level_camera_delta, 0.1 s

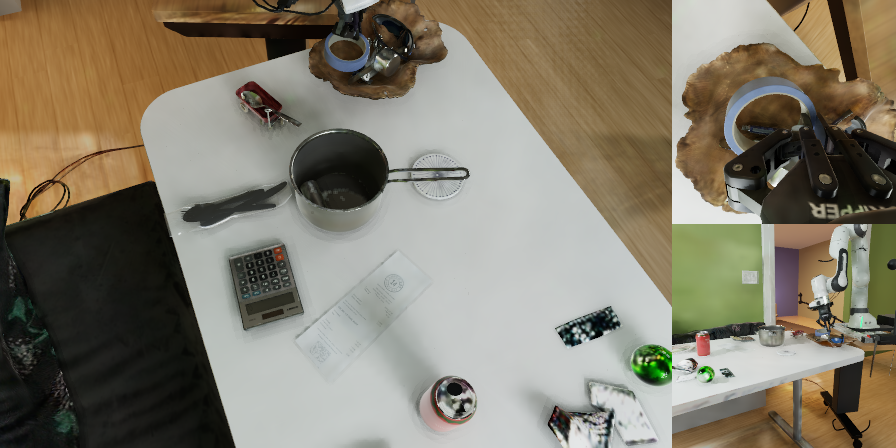R 46 740 841, 12 96 23, 43 -26 86, 11. Camera 823, 1 89 46, 100 -1 0

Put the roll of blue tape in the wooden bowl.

R496506503500501502492
